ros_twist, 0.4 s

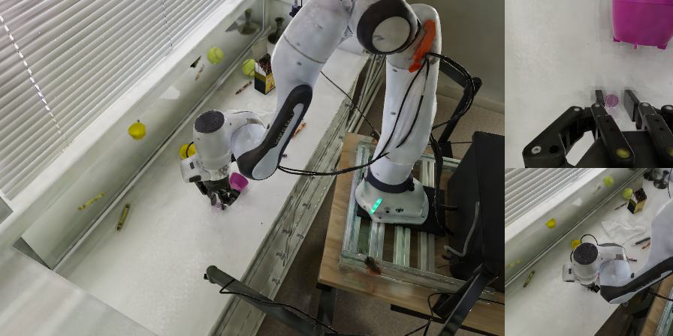R 459 198 13, 0 0 -100, -98 19 0, 31. Camera 196 800 1004, 16 -60 -78, -96 -27 1

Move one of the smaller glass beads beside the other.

twist: {linear: {x: 0.001, y: 0.001, z: 0.001}, angular: {x: 0.00, y: 0.00, z: 0.00}}
gripper: {position: 0.032}
